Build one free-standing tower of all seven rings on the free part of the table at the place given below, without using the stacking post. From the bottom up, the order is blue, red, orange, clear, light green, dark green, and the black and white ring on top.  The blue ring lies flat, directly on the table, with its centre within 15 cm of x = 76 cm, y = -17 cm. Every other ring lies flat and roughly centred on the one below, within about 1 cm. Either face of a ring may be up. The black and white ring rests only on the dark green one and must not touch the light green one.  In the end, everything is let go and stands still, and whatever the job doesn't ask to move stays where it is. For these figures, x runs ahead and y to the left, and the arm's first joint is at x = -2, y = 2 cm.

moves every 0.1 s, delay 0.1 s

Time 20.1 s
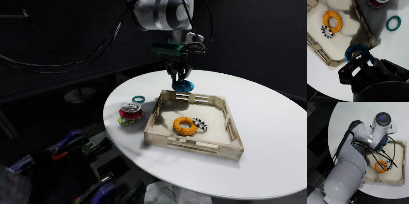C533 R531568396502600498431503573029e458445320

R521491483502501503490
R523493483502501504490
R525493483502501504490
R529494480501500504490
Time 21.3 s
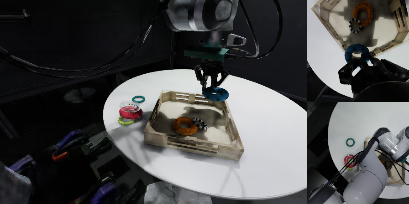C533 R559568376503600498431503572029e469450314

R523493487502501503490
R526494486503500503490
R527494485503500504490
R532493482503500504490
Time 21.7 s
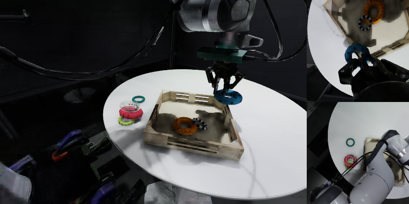C533 R569568370503600497431504572029e473454313

R525493487503501504490
R527494487503501503490
R528496487503501503490
R533496484502500503490
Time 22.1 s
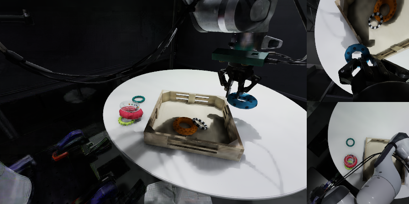C533 R578567363503600497431504572029e477458311

R525496488503500504490
R524506490503501504490
R522516491503501503490
R522523492503501503490
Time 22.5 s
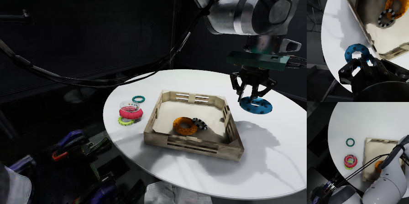C533 R587569357502600497431504572029e482464310

R517518496503500503490
R511518500504500503490
R506515503504501503490
R502513505504501502490
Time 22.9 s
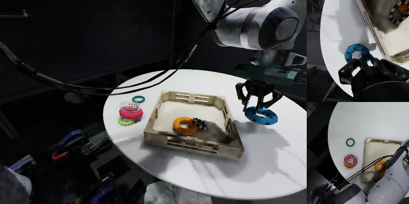C533 R592578354502600496431504572029e486472310

R501511506504501502490
R501508506504501502490
R502505506504501501490
R503503506504501501490
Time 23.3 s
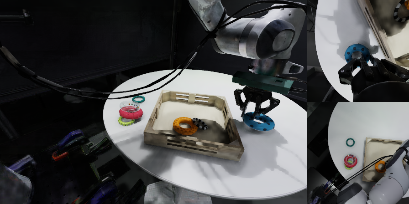C533 R591584354500600496431503572029e487476310

R503502506505501501490
R502502505505501500490
R502500505505501500490
R501499505504501501490
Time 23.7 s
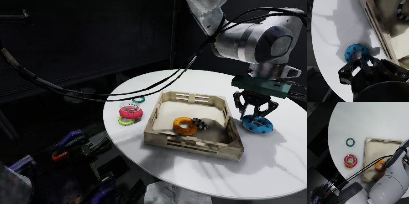C533 R592587354500600496431503572029e488478311

R501498504504501501490
R500497504504501501490
R500497504504501501490
R500497504504501501525
R500497504504501501525
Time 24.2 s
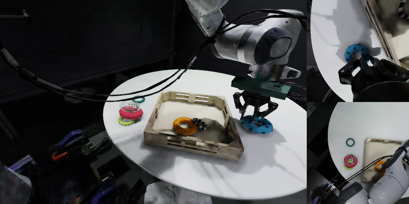C533 R592587354501600496431503572029e488478311

R500497504504501501525
R501497503504501501518
R501496502503501501509
R500496502
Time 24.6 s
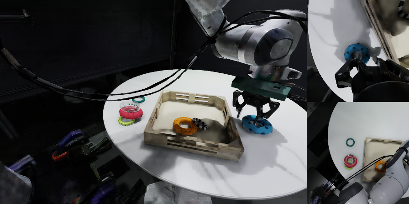C533 R592587355500600499431501573053e488479310

R499497502
R498498502
R498499502
R498499501
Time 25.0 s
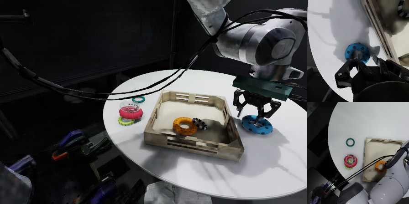C533 R593587355500600500432500573054e488479310

hold
hold
hold
hold
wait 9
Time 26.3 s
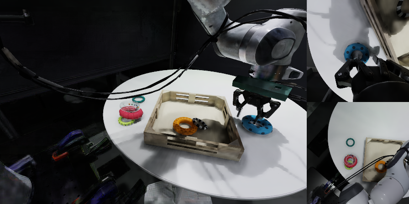C533 R592587355499600500432499573054e488478310

R499481500
R499463500
R486447502499500500500
R473438503498500500500
R457453504497500501493
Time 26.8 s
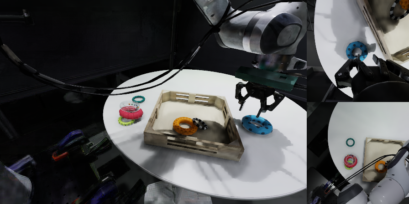C533 R592577356499600501431499573054e487474309

R446471504496500502493
R440488502495501502495
R453498498496502501500
R456502497496502500500
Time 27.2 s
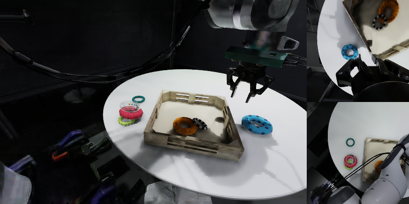C533 R580566360496600499430498572046e480461309

R457503497496502498500
R454503498496502498500
R463501498497502497500
R462499499497501497500
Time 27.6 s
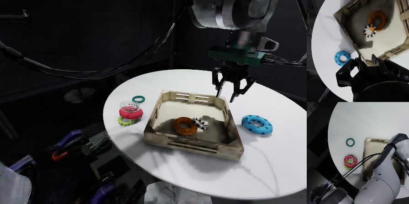C533 R567567361493600496430498572046e474453310

R460499499497501497500
R455499499497502497500
R465500499497502497500
R463499500497502497500
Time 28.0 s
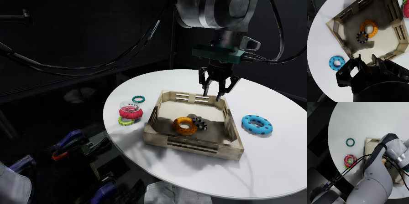C533 R555567363492599494430499572046e468447310

R462499500497502497500
R457500501498502497500
R467500500498502496500
R465499501498501496500
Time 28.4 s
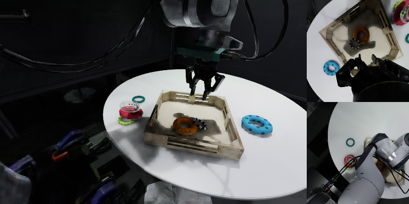C533 R545567364490599492430499572046e463443310

R463499501498501496500
R458499502498502497500
R467499501498502497500
R467499501498502497500
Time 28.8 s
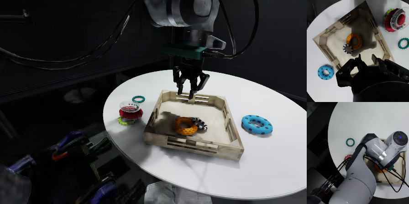C533 R531567367489599489430500572046e457439309

R465499501498502496500
R460500502498502497500
R469500502499501496500
R467499503499501496500
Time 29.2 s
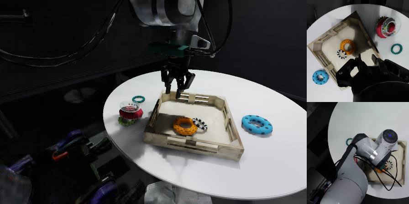C533 R519567368488598487430501572046e452436309

R465499502499502496500
R460499503499502497500
R470499502499502496500
R468499503499502496500
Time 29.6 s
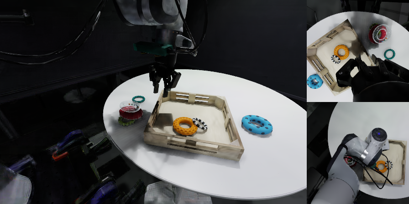C533 R508567370487598485430502571046e448433308

R466499504499502497500
R461500505499502497500
R470499504500502497500
R468500504500502497500
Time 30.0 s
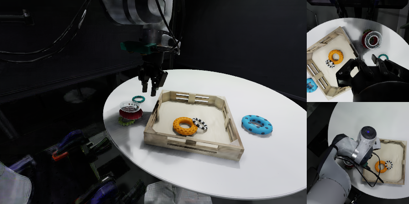C533 R496567372487598482430503571046e443431308

R467500503500502497500
R465501504500502498500
R468501505500503498500
R474504504501503498500
